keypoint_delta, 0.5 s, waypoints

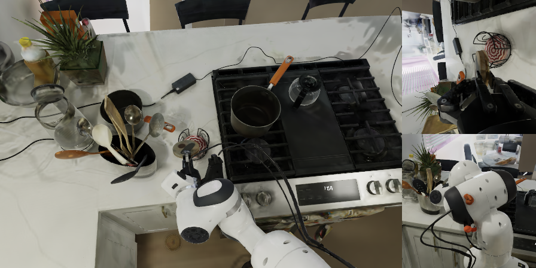R -51 879 368, -10 53 84, 6 85 -52, 20. Camera 1031, 0 89 46, 100 0 0

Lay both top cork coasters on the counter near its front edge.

R485598384504430516500402550
